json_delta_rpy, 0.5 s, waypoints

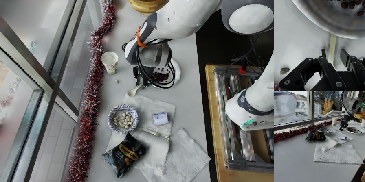R 470 -134 15, 20 27 -94, -79 61 1, 36. Camera 451 331 851, 4 -46 -89, -100 -9 0

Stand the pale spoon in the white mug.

{"arm": {"position": {"x": 1.3, "y": -0.4, "z": -2.8}, "rotation": {"roll": -0.1, "pitch": -0.2, "yaw": 0.1}}}
